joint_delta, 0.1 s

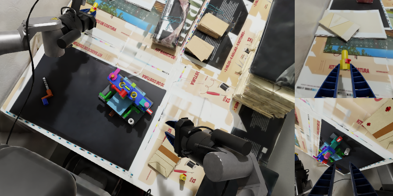R joints -26 -96 24 -120 -120 53 -8, 318 -200 178, 14 55 -82, -83 -38 -40, 31. L joints -76 63 -87 -83 31 39 7, 628 293 108, 78 7 -62, 9 -100 1, 22. Camera 229 -168 971, 19 10 -98, 44 -90 0

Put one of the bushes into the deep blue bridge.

R500500500500500500500501 L500499499497495504487486
